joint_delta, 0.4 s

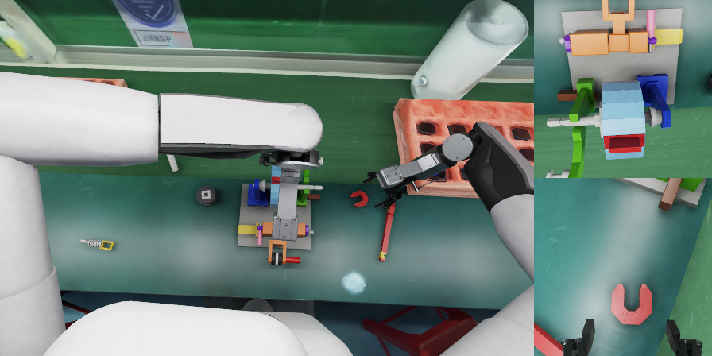R joints 65 61 -91 -63 22 -28 75, 382 -332 59, -17 46 -87, 94 35 0, 69. L joints -117 5 114 -95 -8 -5 -67, 388 -61 244, 27 1 -96, 2 100 1, 70. Camera 142 -32 841, 33 1 -94, 4 -100 0

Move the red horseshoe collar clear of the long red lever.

R508476440507505507446501 L500500500500500500500501
